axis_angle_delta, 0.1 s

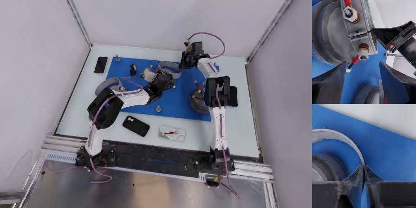R 601 -154 59, 58 44 -69, 29 -90 -33, 5. L 453 -62 116, 90 -13 -41, 30 -50 82, 57. Camera -149 -25 937, 47 3 -88, 3 -100 -1

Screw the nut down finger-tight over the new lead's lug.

right position: 0.0 0.0 0.0; gripper: 0.0
left position: 0.4 -0.1 -0.2; rotation: -0.94 0.07 0.34 12.8; gripper: 5.8
